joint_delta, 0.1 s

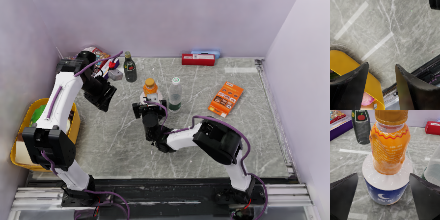R joints 60 119 62 53 54 1, 371 62 136, 99 10 -4, 10 -99 5, 85. L joints -6 95 96 -77 15 35, 313 247 208, 21 -28 -93, -68 -73 6, 47. Camera -185 19 961, 53 -2 -85, -2 -100 2

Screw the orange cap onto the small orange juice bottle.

R519469466521536501501 L500500500500500500499
